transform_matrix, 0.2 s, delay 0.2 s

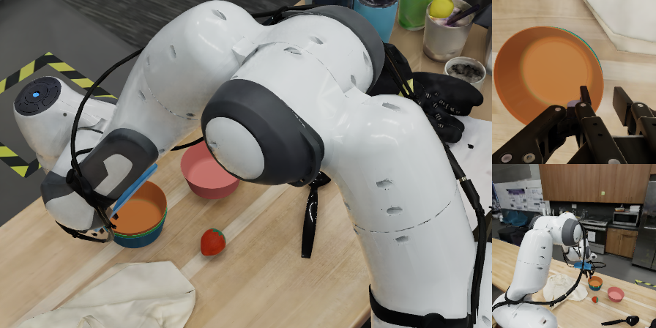R 598 7 78, -2 -18 -98, 0 98 -18, 30. Camera -100 472 1157, 42 -50 -76, -77 -64 0
matrix: -1.000 -0.002 -0.017 0.598 0.001 0.984 -0.176 0.007 0.017 -0.176 -0.984 0.078; gripper: 0.030

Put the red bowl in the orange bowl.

matrix: -1.000 -0.005 0.000 0.583 -0.005 0.982 -0.188 -0.061 0.001 -0.187 -0.982 0.101
